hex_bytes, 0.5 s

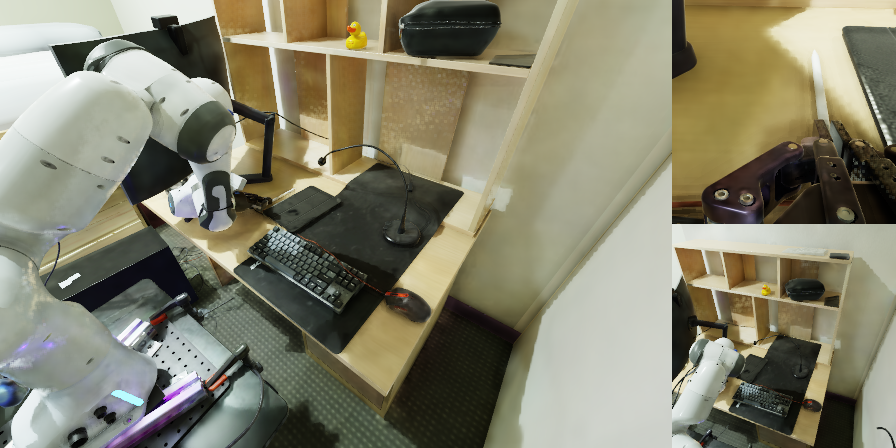R -272 611 870, 63 43 65, 73 -1 -69, 8. Camera 625, -1 64 76, 100 2 0

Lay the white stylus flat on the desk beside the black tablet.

8347F97D37F38047F6C1C
